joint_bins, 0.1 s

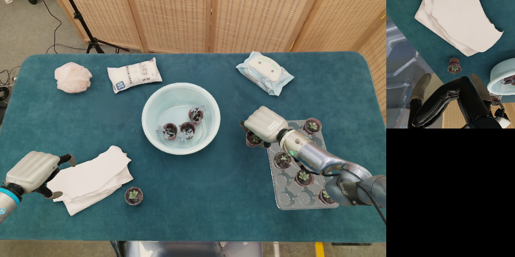R joints 57 -71 -1 -80 -76 38 -6, 469 -218 109, -16 20 -97, 78 62 0, 51, tips -20 91 123, -36 133 143, -29 81 87, -42 78 75, -55 82 61. L joints 2 -58 -56 -105 127 3 -29, 359 327 177, -18 -49 -85, 94 -33 0, 70, tips 33 79 128, 49 139 137, 46 76 89, 53 76 66, 69 76 56. Camera 209 -26 859, 37 0 -93, -6 -100 -2

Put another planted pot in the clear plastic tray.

126 126 128 138 126 128 138 96 128 128 128 128 128 128 128 128 128 128 128 128 128 128 128 128 128 128 128 128 128 128 198 128 128 128 128 128 128 128 128 128 128 128 128 128 128 128
